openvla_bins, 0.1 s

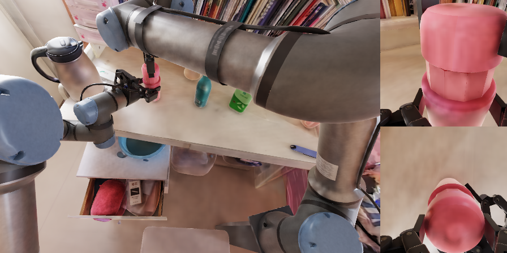R -156 -224 679, -10 50 86, 23 86 -46, 68. L -162 -185 749, 52 -47 71, 80 56 -22, 74. Camera 655, 10 -50 -86

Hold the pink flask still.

128 128 129 128 128 128 82 128 128 128 128 128 128 97
